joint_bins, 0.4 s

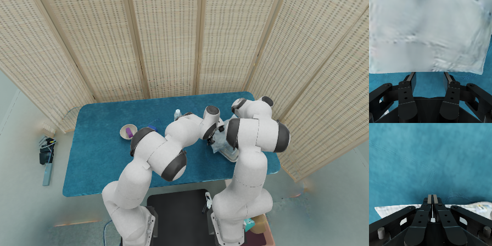R joints 5 20 -25 -127 33 150 -24, 543 -444 98, 18 8 -98, -91 -38 -20, 1. L joints -56 27 13 -114 -10 140 -15, 440 -175 88, 0 -1 -100, -92 -38 1, 45. Camera -158 12 1217, 55 -4 -84, -5 -100 1

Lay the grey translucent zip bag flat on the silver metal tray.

119 126 131 114 139 138 108 0 120 130 124 120 128 139 118 135
